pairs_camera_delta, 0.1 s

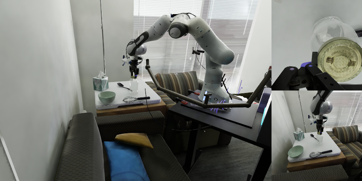R -18 -131 1467, -1 93 38, -50 -33 80, 64. Camera 584, 1 -93 -36

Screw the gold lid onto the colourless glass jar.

position x=+0 y=+0 z=+0 rotation rx=-0.5 ry=+1.9 rz=+0.7 grip=+23
